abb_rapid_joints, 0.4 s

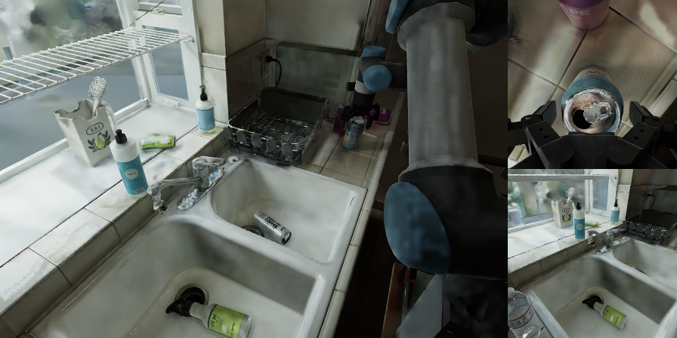R joints -252 -33 73 -130 -90 -12, 360 -681 96, 0 0 -100, -86 -51 0, 85. Camera 240 399 672, 37 -69 -62, -88 -48 0
MoveAbsJ [-252.1,-33.0,72.7,-129.6,-89.9,-12.4], vmax, fine, tool0;
g_MoveTo 84.6;

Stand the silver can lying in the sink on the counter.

MoveAbsJ [-253.4,-43.4,89.3,-144.8,-87.8,-17.8], vmax, fine, tool0;
g_MoveTo 85.0;
